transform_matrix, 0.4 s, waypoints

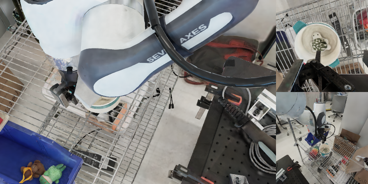R 633 106 211, 3 -6 -100, 21 98 -5, 78. Camera 371 351 848, 20 -41 -89, -90 -45 0
matrix: -0.977 0.211 0.025 0.633 0.209 0.976 -0.056 0.106 -0.036 -0.049 -0.998 0.211; gripper: 0.078

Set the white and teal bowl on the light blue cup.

matrix: -0.979 0.203 -0.004 0.622 0.203 0.978 -0.036 0.107 -0.003 -0.036 -0.999 0.211; gripper: 0.088
